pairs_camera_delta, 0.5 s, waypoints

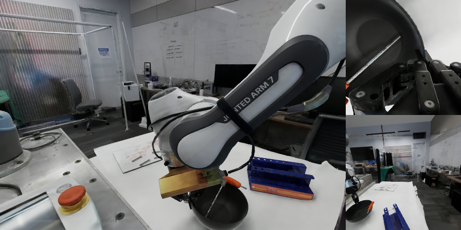R 55 263 503, 23 91 35, -97 25 -2, 5. Camera 472, -2 -95 -32

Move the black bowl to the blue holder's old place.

position x=-6 y=+5 z=+0 rotation rx=-0.7 ry=+1.4 rz=+0.5 grip=-5
